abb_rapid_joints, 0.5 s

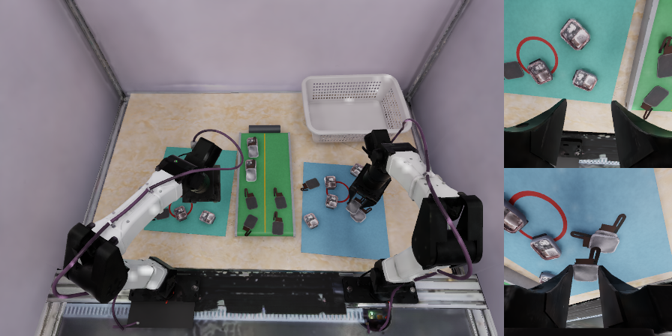R joints 4 87 59 -56 1 42, 246 -268 68, 7 0 -100, -62 -78 -5, 33. L joints -29 76 59 -54 -11 -29, 234 192 119, 37 1 -93, 3 -100 0, 55. Camera -157 25 954, 51 3 -86, 1 -100 -3
T_ROB_R: MoveAbsJ [3.7,87.1,58.7,-56.1,0.8,41.6], vmax, fine, tool0;
T_ROB_R: g_MoveTo 33.0;
T_ROB_L: MoveAbsJ [-29.1,75.5,59.3,-54.4,-11.3,-29.4], vmax, fine, tool0;
T_ROB_L: g_MoveTo 54.9;

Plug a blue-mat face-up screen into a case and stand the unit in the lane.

T_ROB_R: MoveAbsJ [27.5,80.7,51.7,-42.4,14.4,42.1], vmax, fine, tool0;
T_ROB_R: g_MoveTo 17.1;
T_ROB_L: g_MoveTo 54.6;
